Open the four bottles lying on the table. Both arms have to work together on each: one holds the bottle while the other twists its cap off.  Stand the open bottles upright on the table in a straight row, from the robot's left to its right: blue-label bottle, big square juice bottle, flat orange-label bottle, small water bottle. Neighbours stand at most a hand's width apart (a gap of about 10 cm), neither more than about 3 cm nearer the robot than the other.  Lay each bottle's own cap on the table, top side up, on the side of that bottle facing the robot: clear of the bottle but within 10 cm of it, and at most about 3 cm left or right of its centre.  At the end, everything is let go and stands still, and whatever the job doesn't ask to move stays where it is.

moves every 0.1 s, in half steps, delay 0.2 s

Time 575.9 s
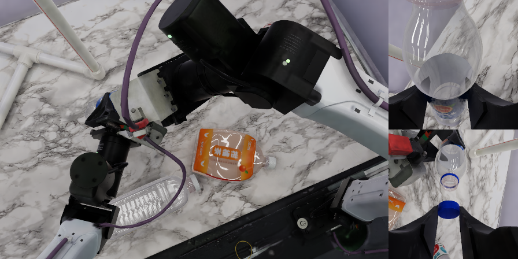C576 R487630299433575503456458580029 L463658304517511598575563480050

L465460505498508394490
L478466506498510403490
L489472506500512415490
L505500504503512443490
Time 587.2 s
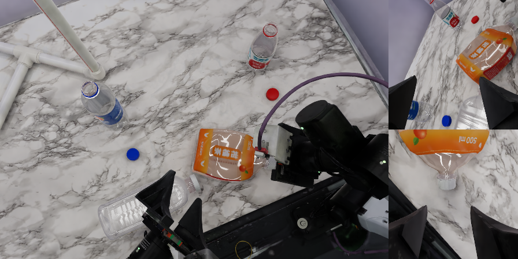C576 R550679277456589510516497599060 L499651257561507579556566450089

R493524491491502500500
R494524489489502500500 L500496500
R497520492491502500500 L500496500
R496512494494502499500 L500496500
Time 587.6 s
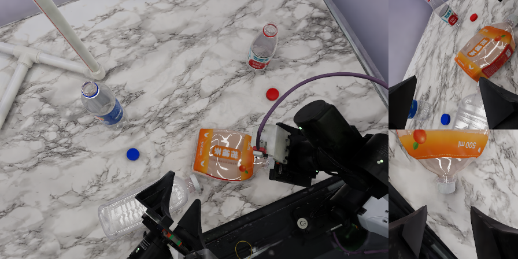C576 R550681276456589509517498599060 L499652257561508579556566450089

R497504497 L500496500
L500496500
L500496500
L500496500
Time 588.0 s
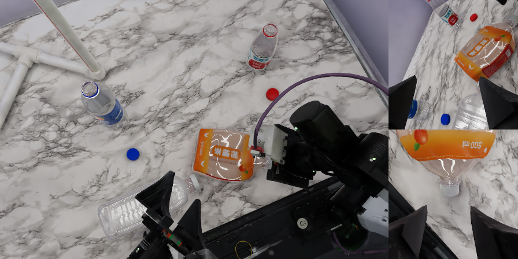C576 R549682276456589507518501598060 L499652257561508579556566450089

L500496500
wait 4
R499508502
R497516503500498500500
R487534505
R478548510
R471548511
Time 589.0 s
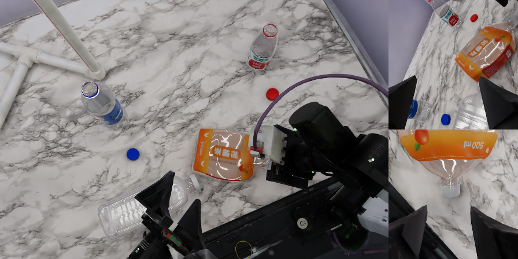C576 R549684275456590507517501598060 L499652257561508579556566450089

R469540515
R472522520507502505500
R475512522508502506500
R484504521508502506500
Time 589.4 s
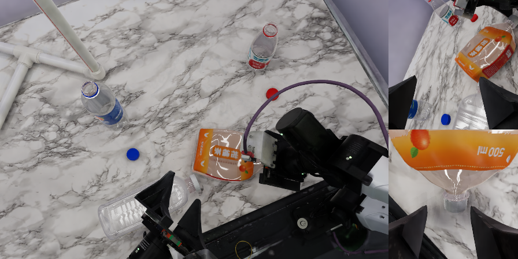C576 R547692274458591502515504599060 L499652257561508579556566450089

R490500518507502503500
R494500513506502502500
R497500512
R498500510
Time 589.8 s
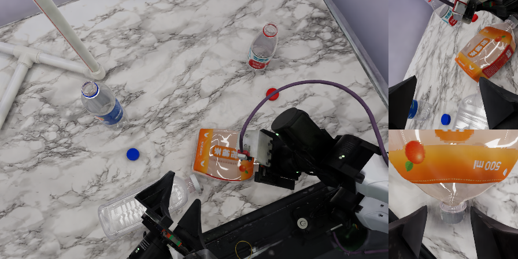C576 R545693275456590504515503599060 L499652257561508579556566450089

R500500509
R501500507
R501500507
R500500504501502498460
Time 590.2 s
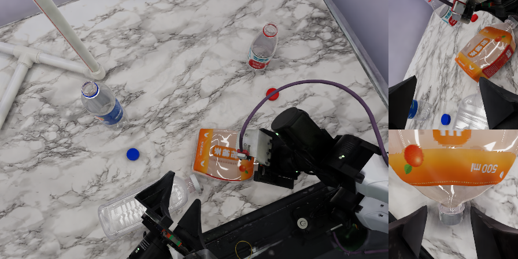C576 R545693276455589505515502599060 L499652257561508579556566450089

R501500503501502498460
R501500503501500498460
R499498502500500500472
R502498501500502500472
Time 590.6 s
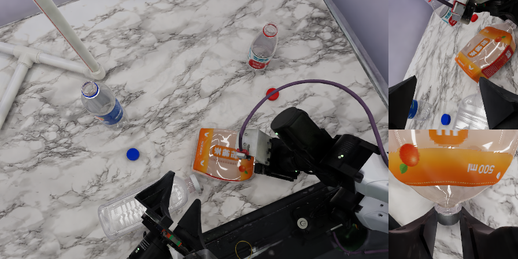C576 R545693276456590505515502599030 L499652257561508579556566450089

R500498500500500500472
R500484500
R500470500
R498440504499502497490
R493410510
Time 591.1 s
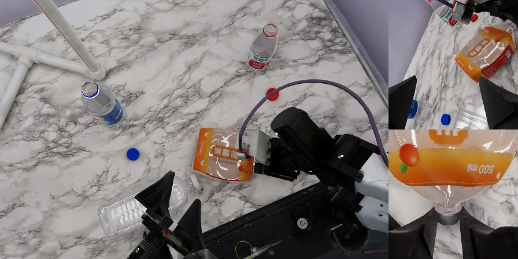C576 R545693276456590505515502599030 L499652257561508579556566450089

R482400536492508488490 L502500512503496503500
R481408555484514478490 L504502521503494508500
R477418573473518467490 L509504554506488520500
R480430581466520457490 L512502584509482530500
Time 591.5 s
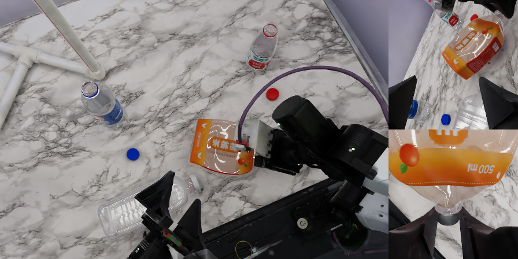C576 R541678282457590507518500598030 L499653257561508579556566450089

R481426579467520460490 L519486622518474538500
R483414575470520463490 L518478645525470543500
R492422558472516468490 L510490644531470548500
R504436541472514470490 L502504632534472552500
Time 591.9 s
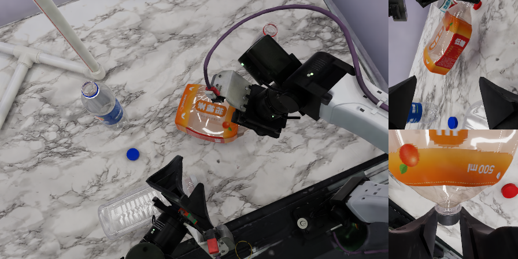C576 R534669299475597498529510595030 L504657270553517583546576455089

R517456512474510475490 L497508608531478544500
R521466496478508480490 L499504593528484536500
R522476485484506487490 L503484573522488520500
R519480482489504491490 L505472559518492508500
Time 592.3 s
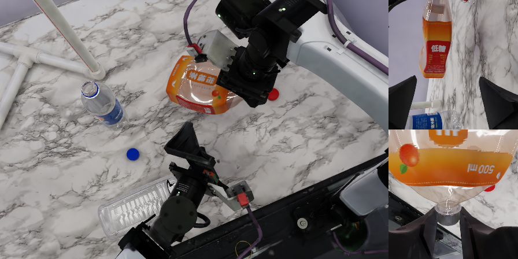C576 R531662308485598491535514593029 L506664287541520589529590467089

R515484485492502494490 L503472538514494502500
R511486490493502495490 L500478526509496500500
R508488492494502498490 L498486519506496501500
R507488494 L497488518504496500500
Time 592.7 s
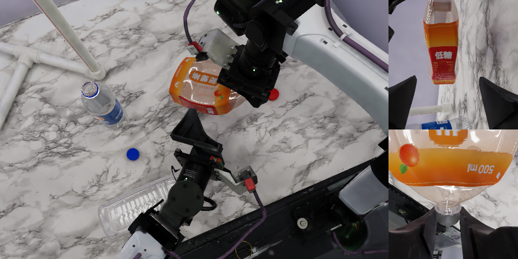C576 R533661307488599488536516592029 L507662292539516591526593473089

R505490493 L499488517
R505494493 L499490517
R501496494 L498490514
L498494510
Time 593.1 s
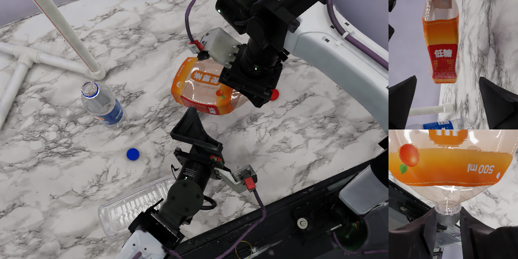C576 R534660306489599487537516591029 L507661293538515591526593474089

L498498504
hold
R496500500
R496500500
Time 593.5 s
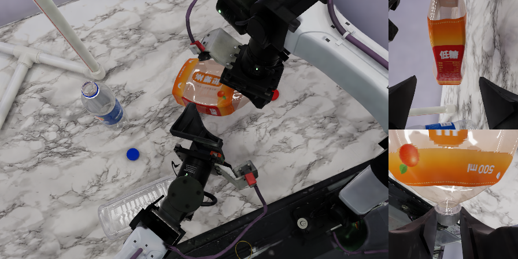C576 R534660306490598486538517591029 L506660294537514592527593475089

hold
hold
hold
hold
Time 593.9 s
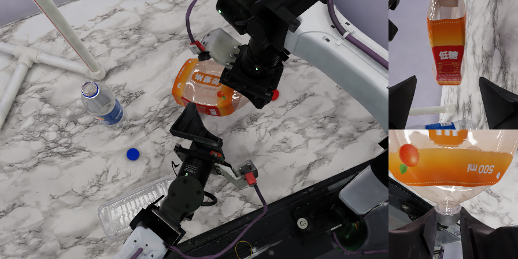C576 R534660306489598486538517591029 L506660294537514592527593475089

hold
L504506506501500498500
L507512514503500497500
L518516543504502495500
L528516571507502494500
L531506583507502494500
L531498579506502496500
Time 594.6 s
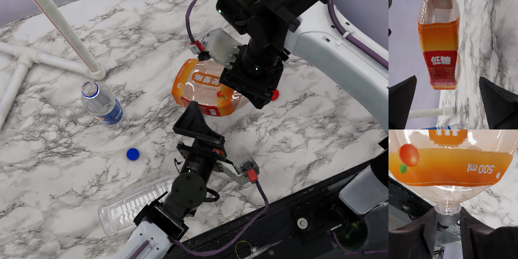C576 R534660305489598486537518591029 L508664299536513592527593476089

L525496552
L522498534
L513508516497506501500
L506514507495506502500
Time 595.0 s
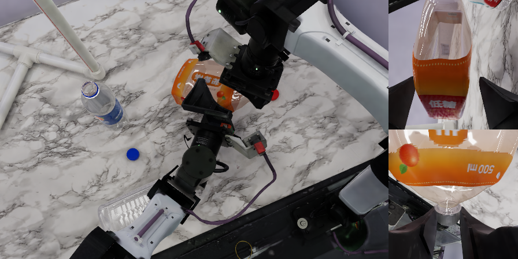C576 R534660305489598486537518591029 L512663310535507593531593481089

L502516501494504504500
L500514500494504504500
L501514498494504504500
L501514498494504504500
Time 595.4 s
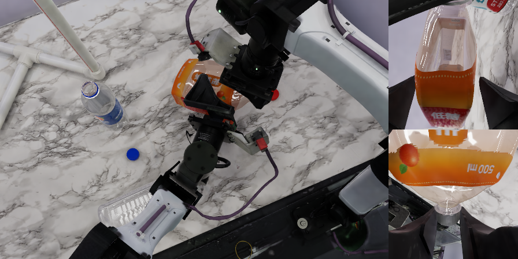C576 R534660305489598486537518591029 L513663311536507593531593481089

L501512498495504502460
L500508500497502503460
L500504500497500501460
L501502498498500499460
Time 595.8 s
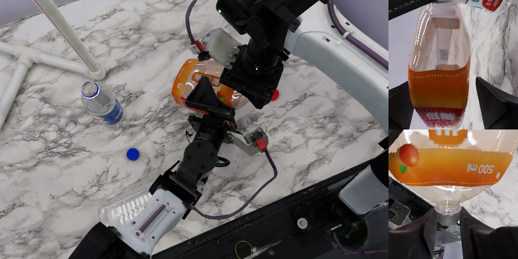C576 R534660305489598485538518591029 L513664311537510592529593479051

L501502498498500499460
L501502498498500499460
L501502498498500499460
L501502498500500500460
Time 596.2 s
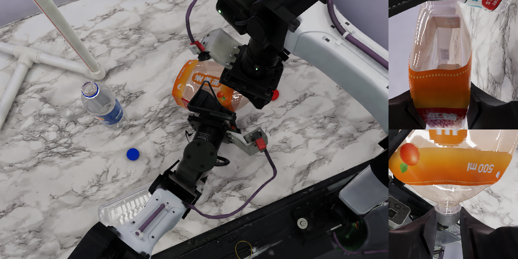C576 R534660305489598485538518591029 L513664311537510592529593479043

R500500500500500500520
R500500500500500500520
R500500500500500500518
hold
